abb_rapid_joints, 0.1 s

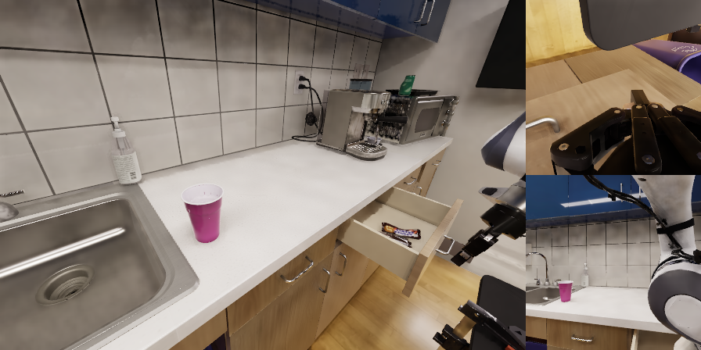R joints -74 24 12 -143 41 141 -97, 248 -281 120, 31 46 -83, 3 87 49, 1. Camera 302 370 541, 66 -62 -42, -68 -74 2
MoveAbsJ [-74.3,24.0,12.0,-142.8,41.2,141.3,-96.8], vmax, fine, tool0;
g_MoveTo 0.6;

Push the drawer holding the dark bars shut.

MoveAbsJ [-76.0,33.8,13.4,-135.7,45.7,142.0,-100.2], vmax, fine, tool0;
g_MoveTo 0.0;
